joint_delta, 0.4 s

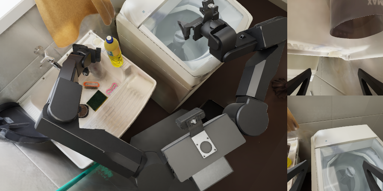R joints -102 50 75 -133 -46 -74 89, 538 -214 536, 93 3 -37, 5 -100 4, 99. L joints -65 -152 34 72 -60 15 10, 748 176 306, 58 -48 -66, 64 77 1, 84. Torso joints 143. Base. Camera 220 172 1127, 22 -12 -97, -49 -87 0

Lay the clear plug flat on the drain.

L483486505465500522513502 B500500500
